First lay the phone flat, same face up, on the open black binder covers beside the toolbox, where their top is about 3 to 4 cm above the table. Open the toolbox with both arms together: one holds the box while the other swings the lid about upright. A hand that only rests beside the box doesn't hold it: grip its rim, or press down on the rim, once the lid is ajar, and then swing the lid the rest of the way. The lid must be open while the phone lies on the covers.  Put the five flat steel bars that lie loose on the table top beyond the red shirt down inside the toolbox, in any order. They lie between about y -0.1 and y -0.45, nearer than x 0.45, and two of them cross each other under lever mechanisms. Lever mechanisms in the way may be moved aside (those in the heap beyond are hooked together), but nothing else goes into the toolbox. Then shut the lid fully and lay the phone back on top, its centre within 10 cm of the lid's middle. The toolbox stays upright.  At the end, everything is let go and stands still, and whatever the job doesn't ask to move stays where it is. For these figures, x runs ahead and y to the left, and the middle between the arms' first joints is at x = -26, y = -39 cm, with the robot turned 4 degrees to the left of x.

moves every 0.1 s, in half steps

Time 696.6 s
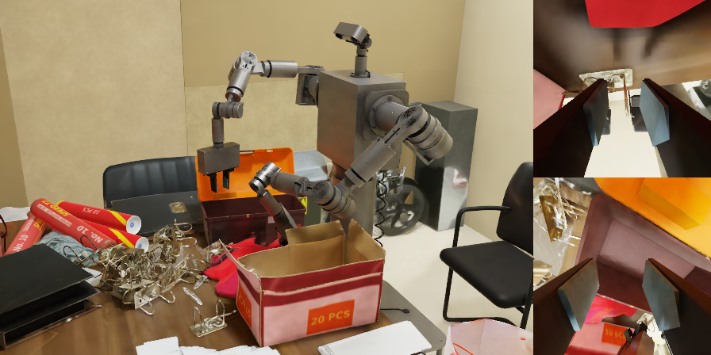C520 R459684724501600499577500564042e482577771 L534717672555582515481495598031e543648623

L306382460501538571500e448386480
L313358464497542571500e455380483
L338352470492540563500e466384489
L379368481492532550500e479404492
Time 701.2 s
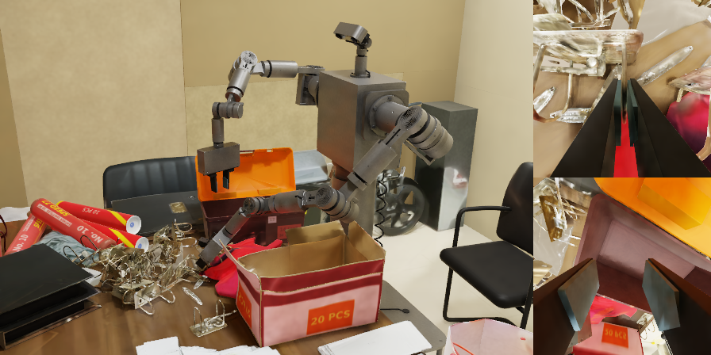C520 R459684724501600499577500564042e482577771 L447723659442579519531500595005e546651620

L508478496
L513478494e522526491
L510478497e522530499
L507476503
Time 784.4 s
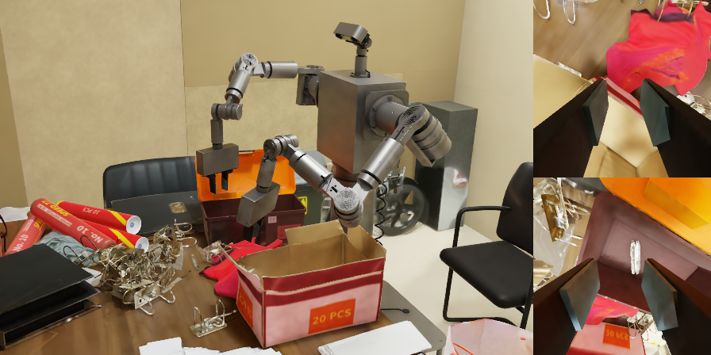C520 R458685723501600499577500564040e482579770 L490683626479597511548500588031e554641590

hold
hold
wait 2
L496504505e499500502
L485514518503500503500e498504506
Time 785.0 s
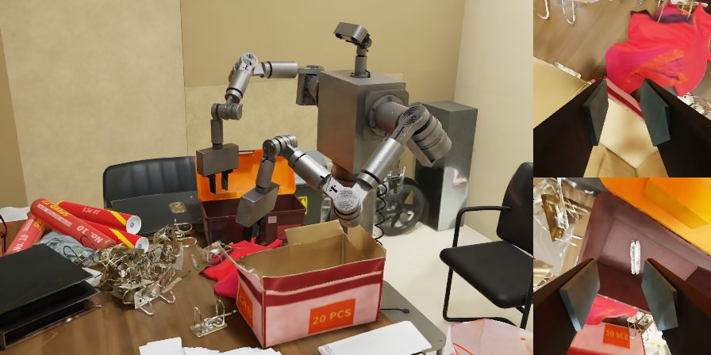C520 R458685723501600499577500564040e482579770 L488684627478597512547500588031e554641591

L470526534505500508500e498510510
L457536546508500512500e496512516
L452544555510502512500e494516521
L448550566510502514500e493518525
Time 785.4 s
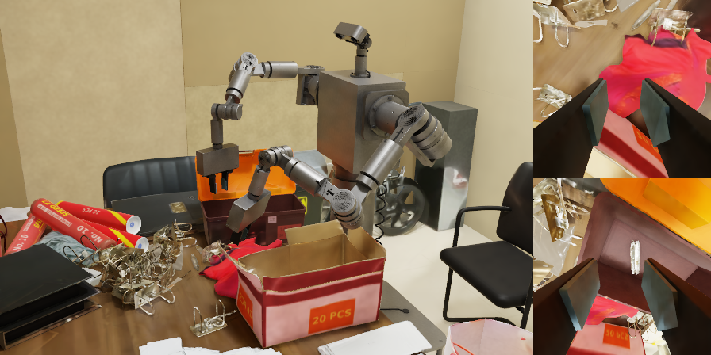C520 R458685723501600499577500564040e482579770 L478691638469593519548499588031e553644594

L447554574511504517500e492518527
L448554577510506519500e494520528
L454552577510506519500e496522528
L463548578512508519500e498520529
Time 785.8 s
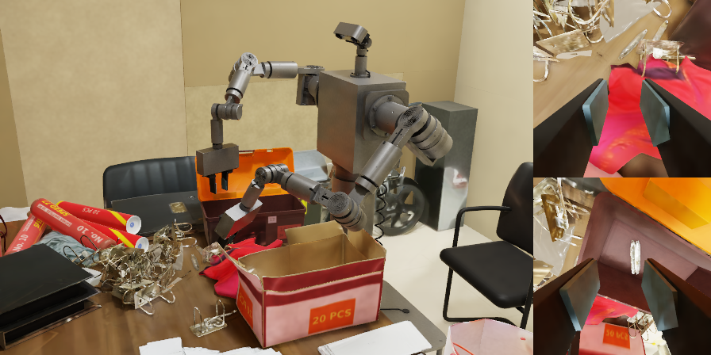C520 R458685723501600499577500564040e482579770 L467702654456585528552499585031e552648600

L471540572511510517500e497518525
L477534566507510515500e497516526
L485526556506508513500e499512521
L492520544507506509500e499510515
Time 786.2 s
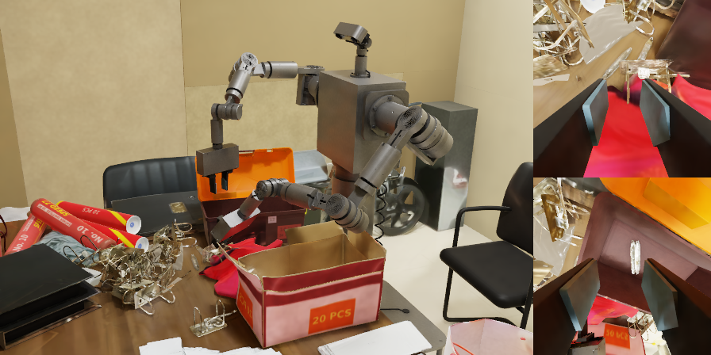C520 R458685723501600499577500564040e482579770 L462708668449578536558500581031e551651605

L495512524504504506500e501506509
L499506508e500502504
hold
hold
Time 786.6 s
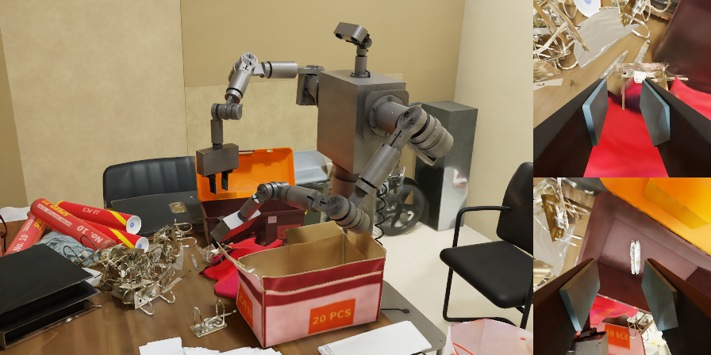C520 R458685723501600499577500564040e482579770 L462710670448577538559500581031e551652606

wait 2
L495514502e498504510
L488550508500496500500e498516529
L487574512500494500500e499522542
L495564509e501516532
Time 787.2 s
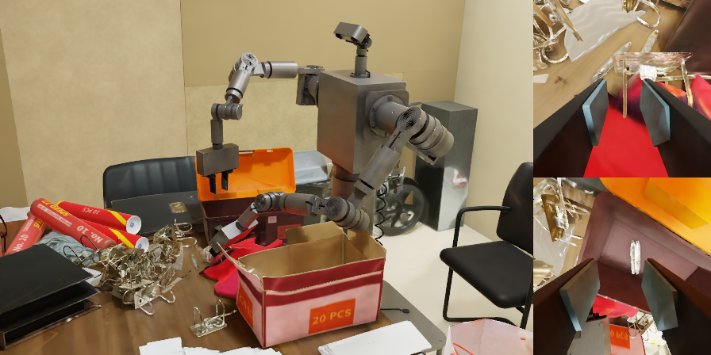C520 R458685723501600499577500564040e482579770 L459720671447576537557500582031e552655611

L500526504e499506515
L501504503
L500500500
hold
hold
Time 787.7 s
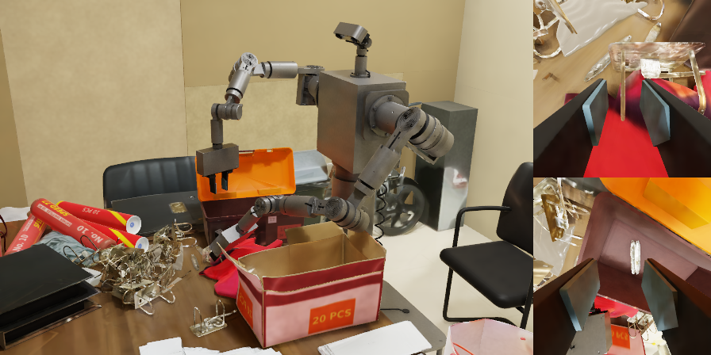C520 R458685723501600499577500564040e482579770 L459722672447577536556500583031e552656613

L500500500500500500469
L500500500500500500469
L500500500500500500484
hold
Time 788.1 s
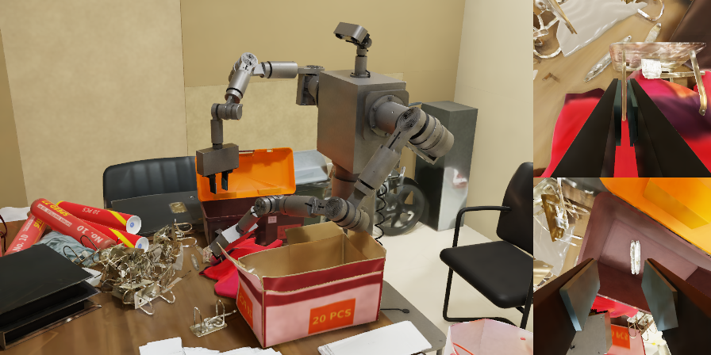C520 R458685723501600499577500564040e482579770 L459722672447577536556500583005e552656613

hold
hold
L497488497
L495476496
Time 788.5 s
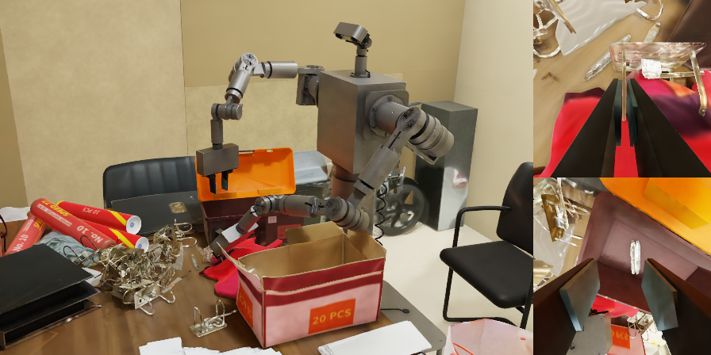C520 R458685723501600499577500564040e482579770 L460721672448577536557500582005e552656613

L493474495
L493478495e510516514
L494478493e512522519
L494478498
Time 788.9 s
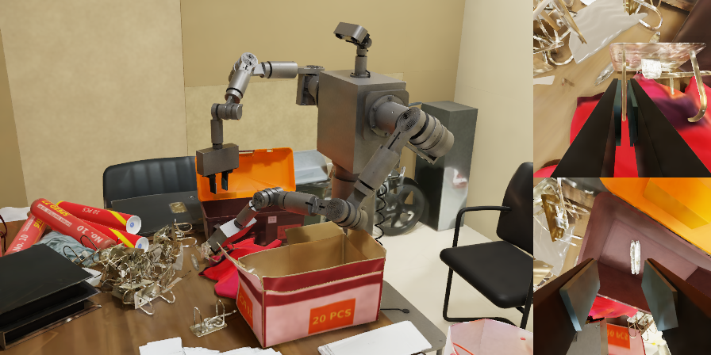C520 R458685723501600499577500564040e482579770 L458717670448577536557500582005e552657614

L492476493
L493474491
L492476493e504512518
L495488496e508518524
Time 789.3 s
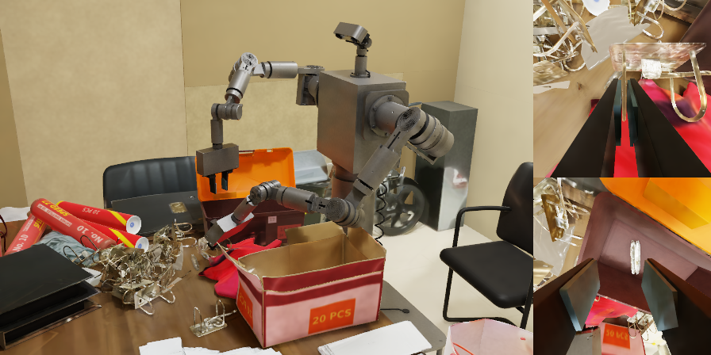C520 R458685723501600499577500564040e482579770 L456711668447577536557501582005e552657614

L500498506
hold
hold
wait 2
L500492494498498495497e492486493
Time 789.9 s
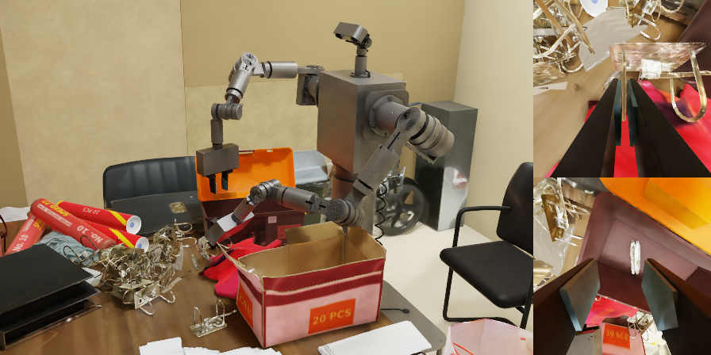C520 R458685723501600499577500564040e482579770 L457711668448578536557500582005e551656614

L504470478494496487497e471452474
L510446455489494479497e455416455
L517436432482490474497e450392450
L519440426481486478497e460394458
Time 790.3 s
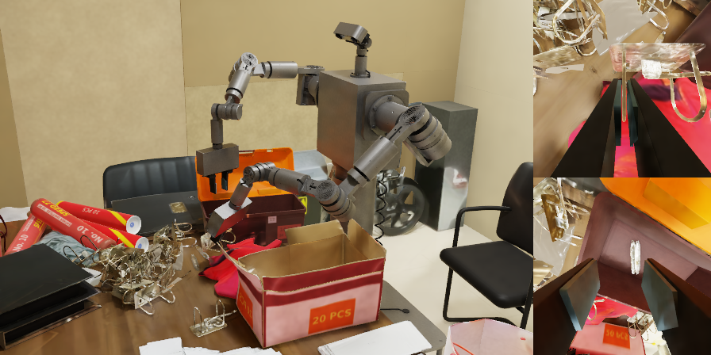C520 R458685723501600499577500564040e482579770 L460701658460588526551498586005e544641607

L514456445486490486497e478428473
L504482478493496495497e492472493
L497494497
hold
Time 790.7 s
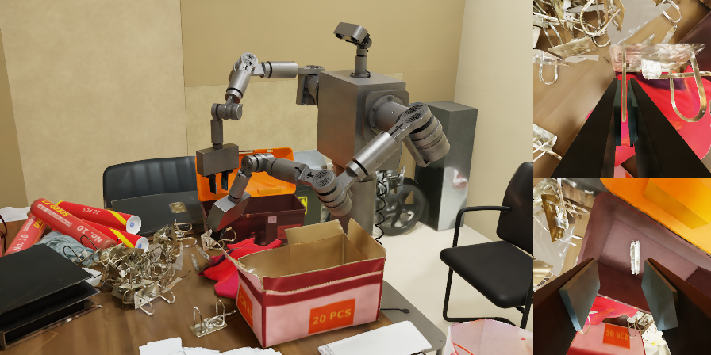C520 R458685723501600499577500564040e482579770 L461697653463591520548500588005e542633604

hold
hold
L504502501501498496497e499500502
L516506508504490489497e495498507
L532510516507480481497e494496511
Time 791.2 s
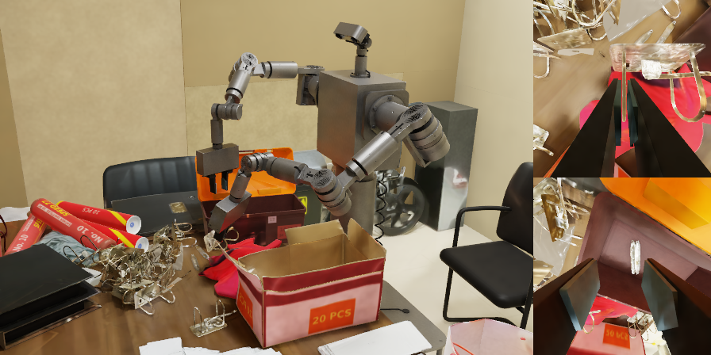C520 R458685723501600499577500564040e482579770 L464698654466592520545497589005e541633605

L547510524508474473497e492494516
L560510529509468465497e487490523
L569506532508464460497e486488527
L581500534503460456497e484488530
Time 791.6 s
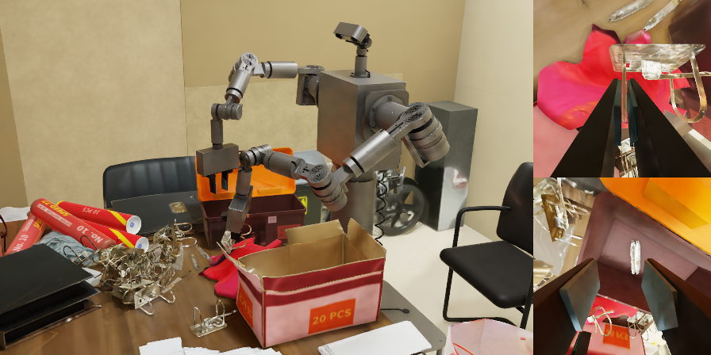C520 R458685723501600499577500564040e482579770 L479700661490597520514482597005e538631610

L585492536500460455497e486486533
L587488535497462456497e486486533
L582482531494464459497e486486531
L579476527491470460497e489486530
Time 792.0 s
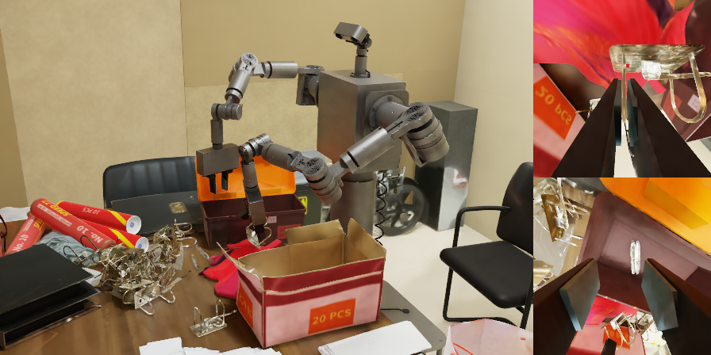C520 R458685723501600499577500564040e482579770 L498697667517597517480487597005e536629617

L569474521489474466497e490486528
L560476518489478472497e492488522
L542482513490486481497e494492517
L523490506495494490497e496494511
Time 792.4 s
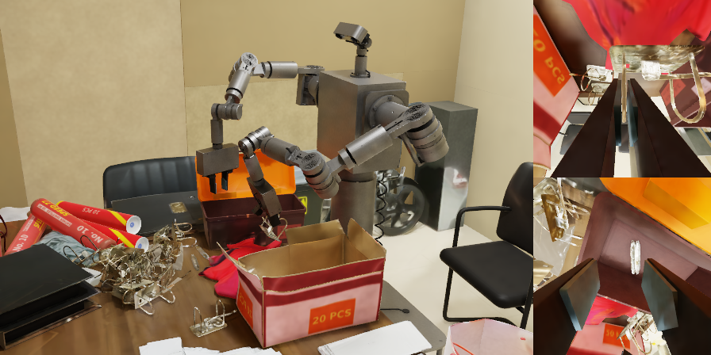C520 R458685723501600499577500564040e482579770 L509693671533593513465499594005e534627621

L507496503e499496502
hold
hold
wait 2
L512516507502498494497e504514501
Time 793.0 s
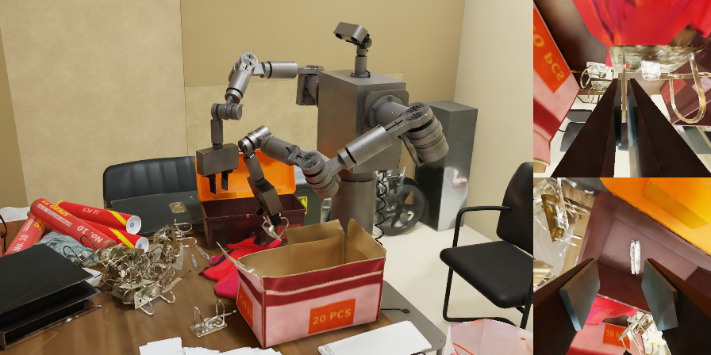C520 R458685723501600499577500564040e482579770 L510693671534593514464500593005e535629622

L547560522509492482497e515548506
L590604540514486467497e529584509
L613620551517486459497e539600515
L610602549516486463497e541586515
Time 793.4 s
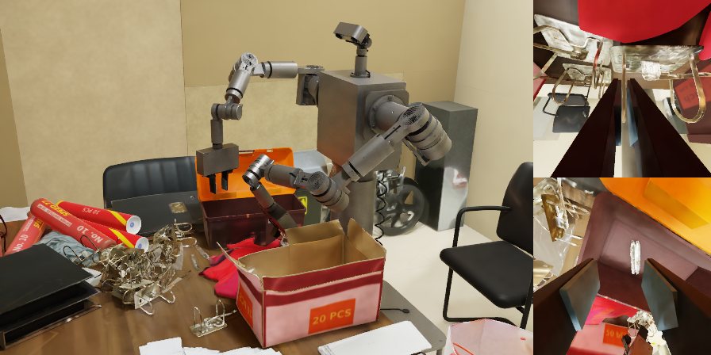C520 R458685723501600499577500564040e482579770 L529713679553581527455500589005e540642624

L579568534512490474497e531558509
L534526513504496489497e514522503
L507504503
hold
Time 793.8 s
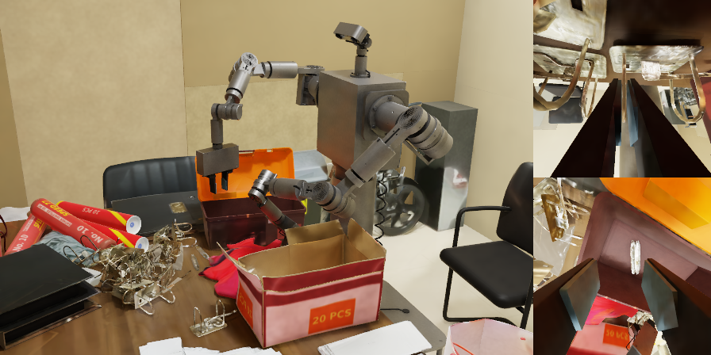C520 R458685723501600499577500564040e482579770 L536719683558575531453500588005e543649625

hold
hold
L500500500500500500530
L500500500499500502530
L500500500500500500518
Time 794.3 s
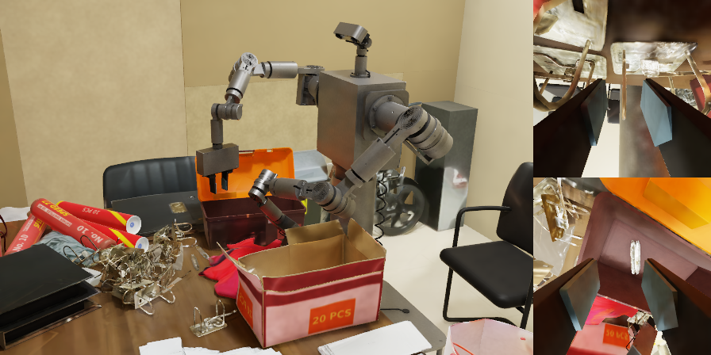C520 R458685723501600499577500564040e482579770 L536719682558576531453501588033e543649625

hold
hold
hold
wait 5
L482486491498502506500e493488495
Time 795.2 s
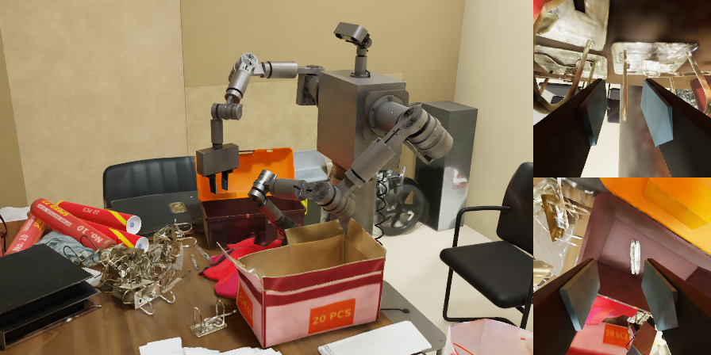C520 R458685723501600499577500564040e482579770 L535719682558576530453501588034e543647625

L440450473492508521500e476456489
L399410456487514534500e459418485
L385384449483516541500e456398486
L400384454482514538500e464402489
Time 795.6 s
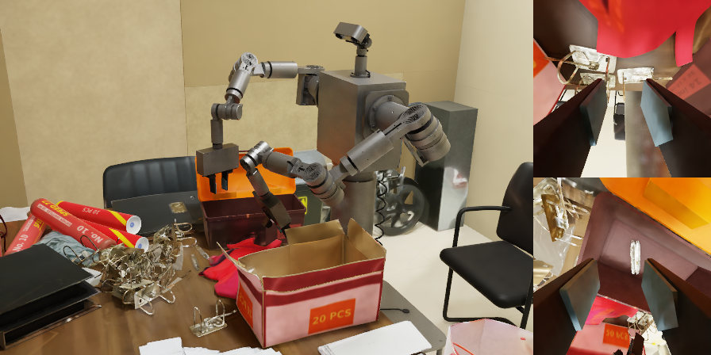C520 R458685723501600499577500564040e482579770 L516700673541590517462500592034e536634623

L436420472486508525500e479432494
L474466490495502509500e492470499
L496494499
hold
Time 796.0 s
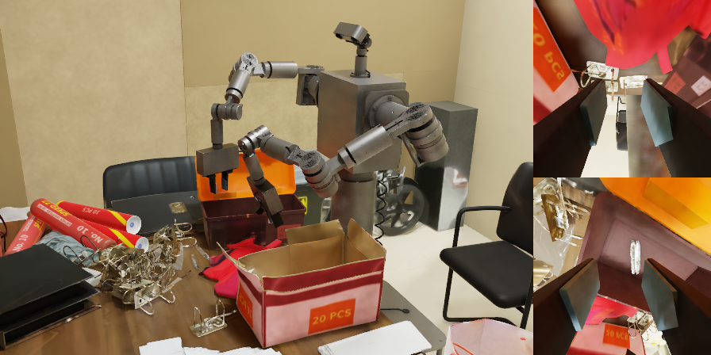C520 R458685723501600499577500564040e482579770 L510692671534593513464500593034e534626622

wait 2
L496502500501500503500e501502498
L485508501502498507500e502506501
L471518502501496509500e502510505
L458526504501496513500e504514508
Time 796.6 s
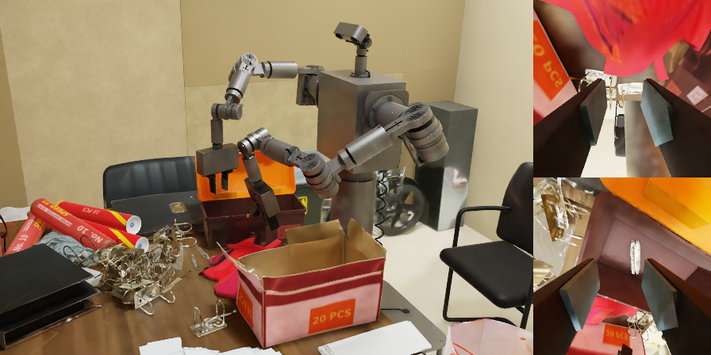C520 R458685723501600499577500564040e482579770 L505695671528595514462498592034e534628622

L445532503501494520500e504518506
L433538503502492524500e506524507
L426540498500494528500e507528509
L419544495500494530500e508530512
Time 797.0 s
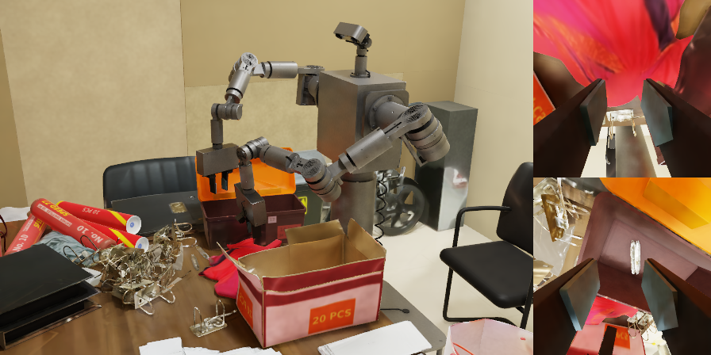C520 R458685723501600499577500564040e482579770 L489703671508599515459489590034e536633624

L416542490499494532500e510532514
L411540486496496535500e512536513
L415538483494498534500e513534518
L418534480494500534500e515536516
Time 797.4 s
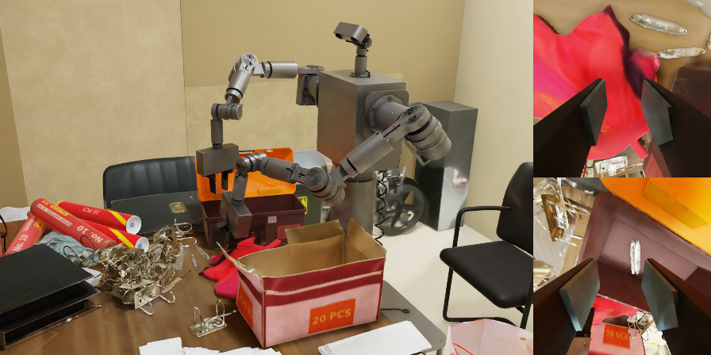C520 R458685723501600499577500564040e482579770 L469711667480597511461481590034e538640628

L420532479491504535500e517536517
L425526478489506536500e517534517
L434524482487510534500e519536518
L442522483486512531500e520534520
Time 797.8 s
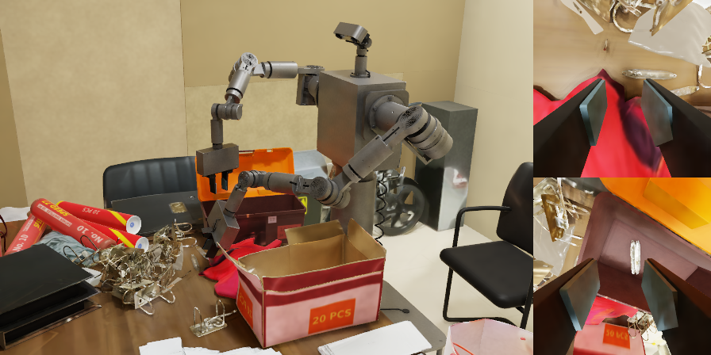C520 R458685723501600499577500564040e482579770 L452716663454589505472480594034e542648631

L450518490485514529500e520532520
L459518495483516528500e521530518
L466516505484518526500e522530517
L477516511485520522500e520528516
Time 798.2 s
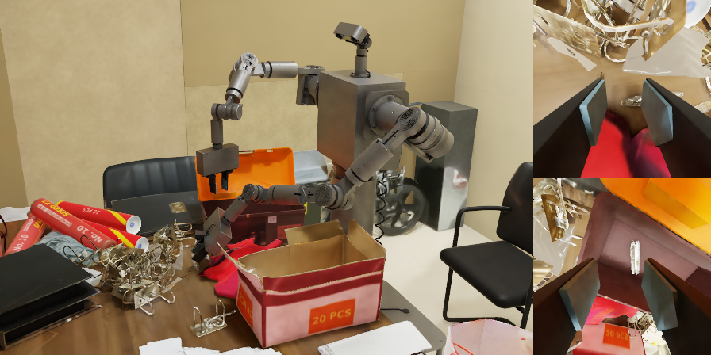C520 R458685723501600499577500564040e482579770 L443719662438579502486486598034e546654635

L484512515486520520500e519524513
L490514515487518517500e519522513
L496514518489518513500e516518514
L499512521489516511500e512514513
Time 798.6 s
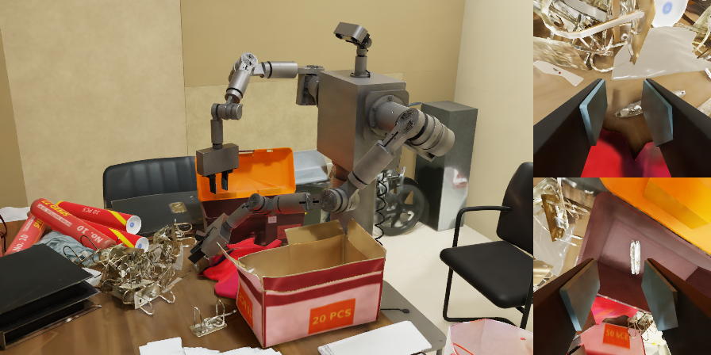C520 R458685723501600499577500564040e482579770 L440721666428569505504497600034e550659638

L500510517491512507500e509510510
L501508513496510505500e506508507
L501504509499506504500e505506504
Le501502503
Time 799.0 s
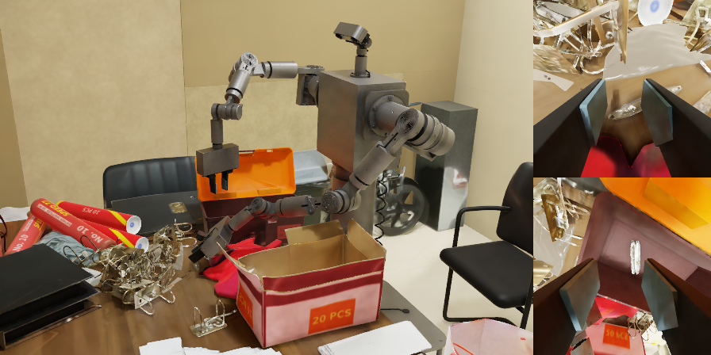C520 R458685723501600499577500564040e482579770 L440722669426567508510500599034e552660639

hold
hold
hold
hold
L502512501500500500474
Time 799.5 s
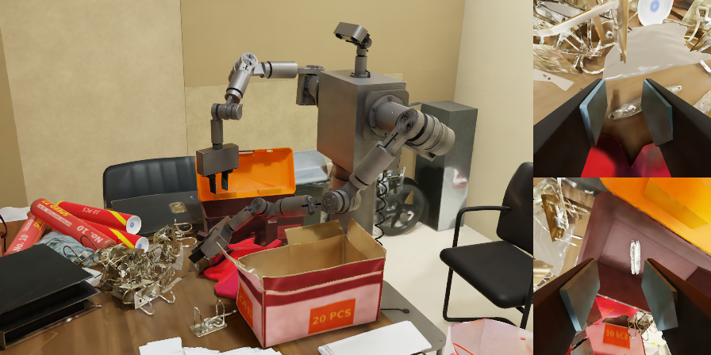C520 R458685723501600499577500564040e482579770 L441723669426567508510500599027e552660639

L502524501500500500474
L502518501498500499488
L502512501
L499516502
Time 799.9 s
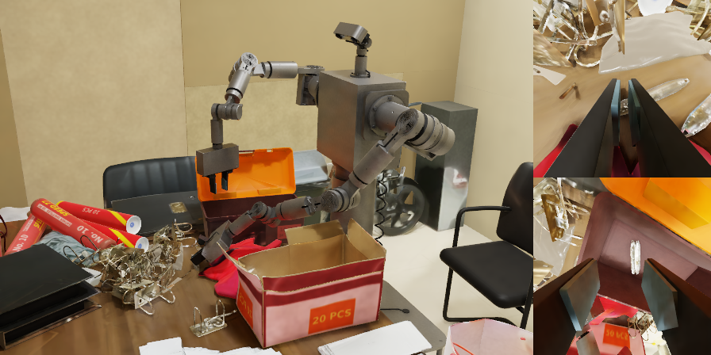C520 R458685723501600499577500564040e482579770 L441726669426567507511501599007e551660641

L500514500
L500508500
L500508500
L500508500
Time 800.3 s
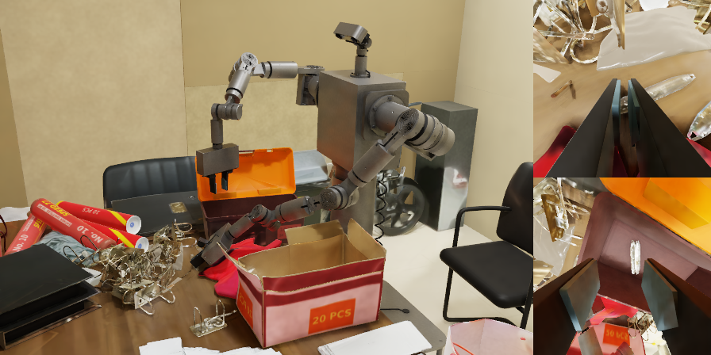C520 R458685723501600499577500564040e482579770 L441729669426567507511501599006e550659642

L502504488501494498500
L503500475501490496500
L504502472500490494500e496498483
L504500472500490494500e493496485
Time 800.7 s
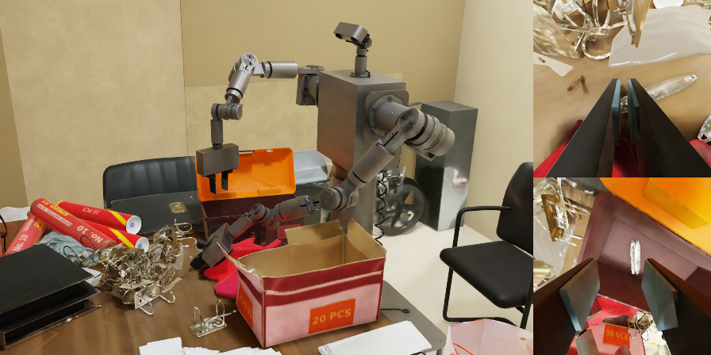C520 R458685723501600499577500564040e482579770 L441729665428569503504499600006e550658641

L503500469498490495500
L504500472499488497500
L506500472501486498500
L506502472501486498500
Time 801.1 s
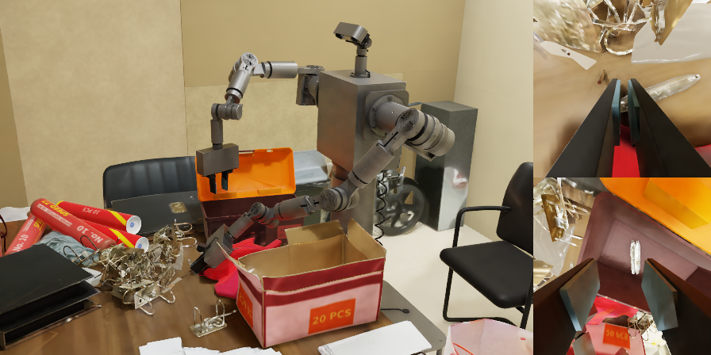C520 R458685723501600499577500564040e482579770 L442729659429571496495500600006e550659640

L505500474500486500500
L506500479500488500500
L510502480501486496500
L511502476502482494500
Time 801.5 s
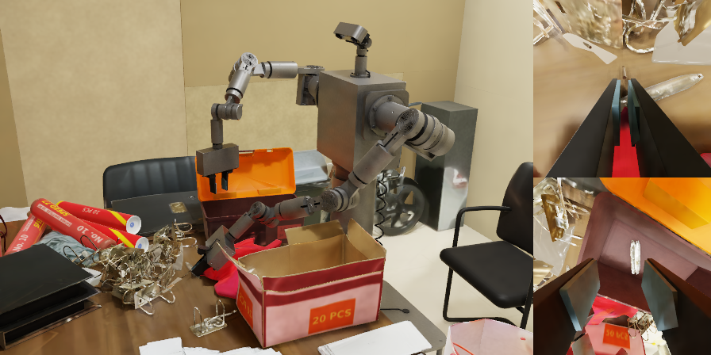C520 R458685723501600499577500564040e482579770 L444729654431572489483500599006e551659640

L514500475500482494500
L511500481500486496500
L511500481501484498500
L514500475501480498500e495496496
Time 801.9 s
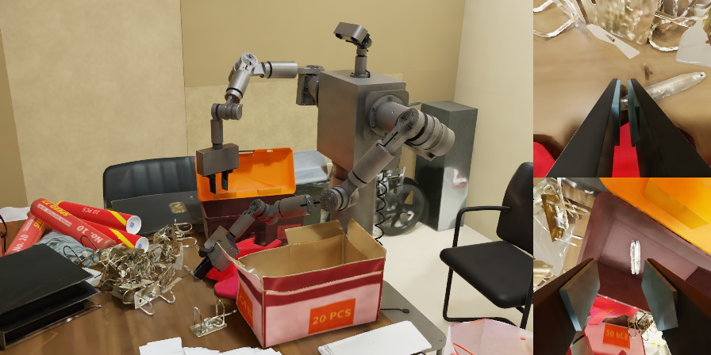C520 R458685723501600499577500564040e482579770 L447729648436574480470500595006e551659641

L514502475501480498500e495496496
L510500480500486500500
L510500485499484502500
L512500479499480502500
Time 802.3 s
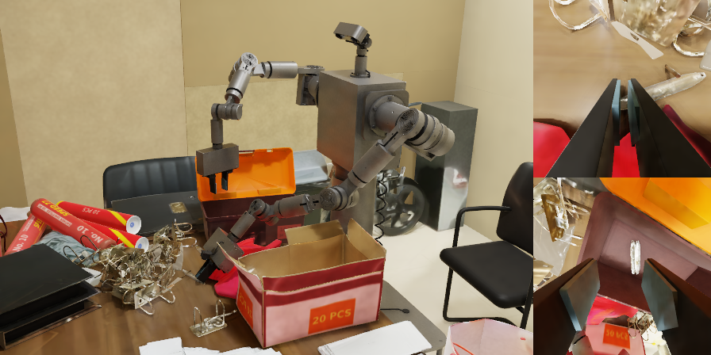C520 R458685723501600499577500564040e482579770 L449729644439574471458500591006e550658641

L514500475497480501500
L510500485499486502500
L509500488499486504500
L514500480496482505500
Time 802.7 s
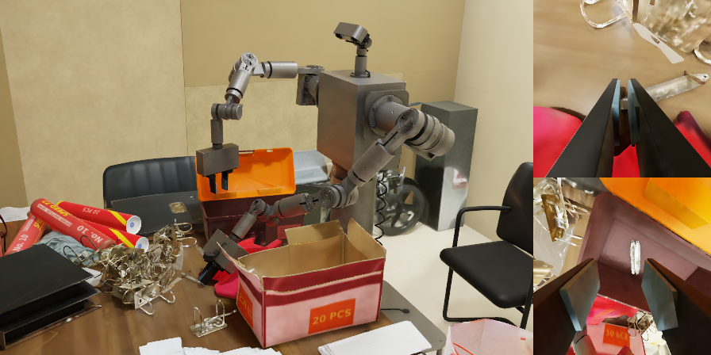C520 R458685723501600499577500564040e482579770 L451729639441572462446500584006e550658643

L511498481499482504500
L509500488499488502500
L502488494
L500478500
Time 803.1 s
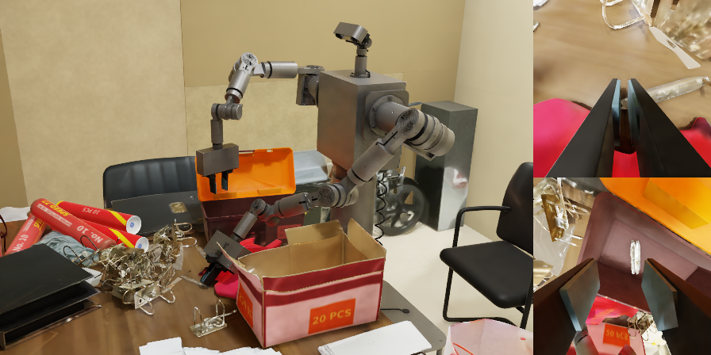C520 R458685723501600499577500564040e482579770 L453727637444571457440500580006e549657643

L500476500500500500527
L500478500500500500527
L497488501505510493514
L496500500510522485500
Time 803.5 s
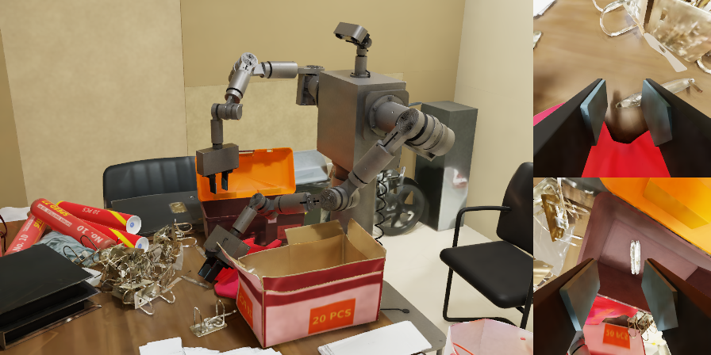C520 R458685723501600499577500564040e482579770 L454725637445575462445501583033e550659640

L496500499513524481500
L494498500511524481500
L494498500509524482500
L494496500509524482500e472464466
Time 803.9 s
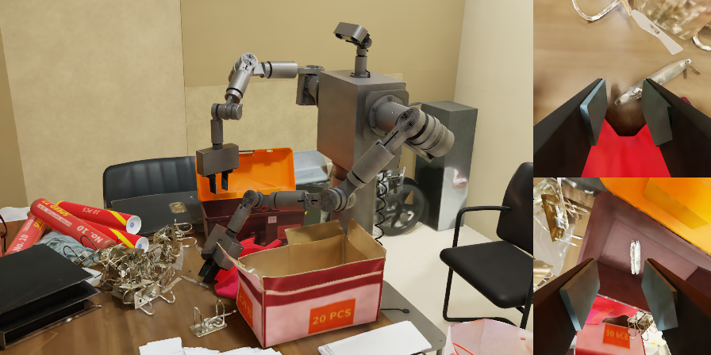C520 R458685723501600499577500564040e482579770 L453725638452585480461500592033e549657634

L493496502506528489500e485478460
L492494499501532498500
L497498501500532500500
L497498501500530500500
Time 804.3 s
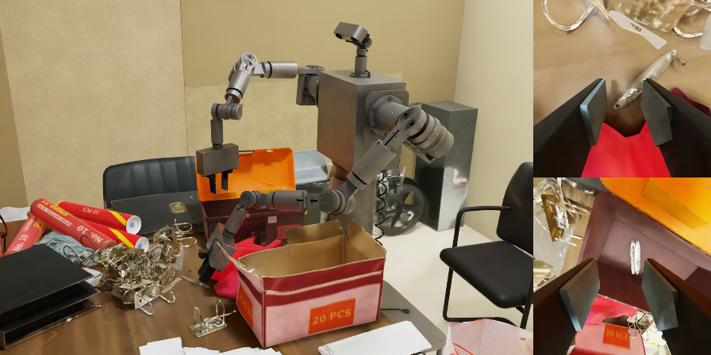C520 R458685723501600499577500564040e482579770 L452725639451587492484500599033e548655626

L498500499500518500500
L499498502499520502500
L499498504499530504500
L500500500499518502500
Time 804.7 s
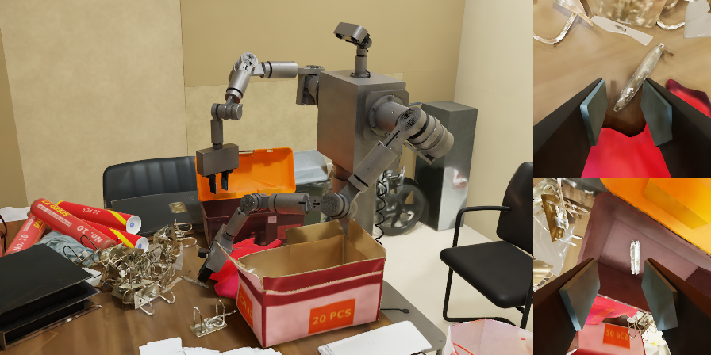C520 R458685723501600499577500564040e482579770 L451724639449586501502500600033e549655621

L500498500501518503500
L499498504500528504500
L498498499500532506500
L499498502500532506500
